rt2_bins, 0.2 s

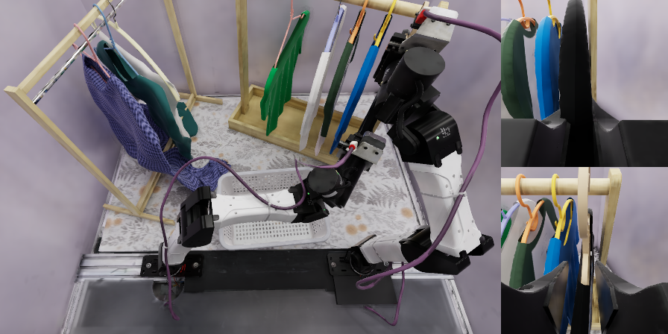R 307 -281 559, 91 -41 5, -41 -91 -2, 30. L 218 -235 427, 79 -49 37, -51 -86 -4, 11. Camera -191 30 943, 52 2 -86, 0 -100 -2

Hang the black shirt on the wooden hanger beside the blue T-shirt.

0 138 125 128 127 128 129 169 128 128 128 128 128 128 255
